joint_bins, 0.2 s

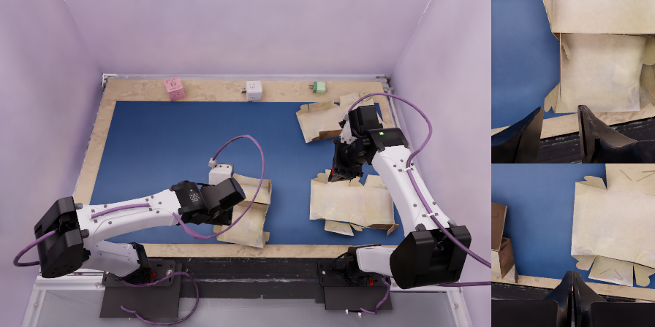R joints 6 74 65 -62 -9 14, 238 -240 160, 29 19 -94, -7 -97 -22, 0. L joints -64 76 51 -44 -20 -53, 148 74 95, 46 -15 -88, -15 -98 9, 37. Camera -163 6 959, 48 0 -88, 0 -100 0

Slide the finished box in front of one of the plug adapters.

114 141 140 124 128 116 0 128 129 128 128 128 128 107
